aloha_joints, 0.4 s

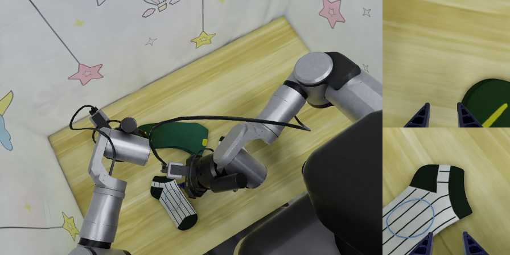R joints -75 -21 91 -107 -33 56 -23, 264 151 77, 26 52 -81, 80 -58 -11, 28. L joints -46 50 -45 -92 42 73 34, 477 241 74, 40 6 -91, 14 -99 0, 27. Camera 177 166 1002, 22 -14 -97, -55 -83 0
[-0.807, 0.869, -0.785, -1.599, 0.736, 1.281, 0.601, 0.26, -1.313, -0.364, 1.580, -1.870, -0.571, 0.976, -0.402, 0.27]

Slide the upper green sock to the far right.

[-0.807, 0.869, -0.785, -1.599, 0.736, 1.281, 0.601, 0.27, -1.272, -0.349, 1.498, -1.812, -0.628, 1.118, -0.045, 0.28]
